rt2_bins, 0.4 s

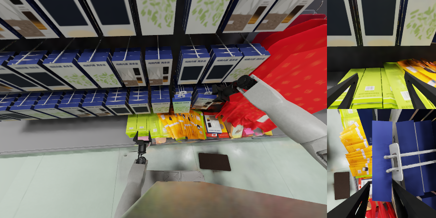R 616 -290 465, 22 41 -89, 98 -9 19, 45. L 443 222 247, 99 1 14, 1 -100 0, 89. Base. Camera 160 60 1038, 54 0 -84, 0 -100 0

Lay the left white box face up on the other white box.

0 128 128 127 128 128 127 190 128 128 128 128 128 128 2 128 128 128
